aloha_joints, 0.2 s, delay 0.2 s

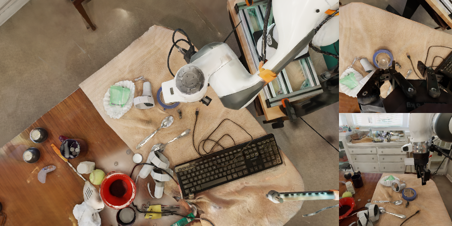R joints 9 -5 10 -136 -1 123 -20, 424 143 215, -12 -6 -99, -64 77 3, 60. Camera 555 292 1152, -3 -11 -99, -97 26 0
[0.158, -0.091, 0.176, -2.374, -0.020, 2.143, -0.349, 0.69]

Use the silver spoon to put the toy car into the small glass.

[0.173, 0.041, 0.183, -2.388, -0.080, 2.351, -0.658, 0.55]
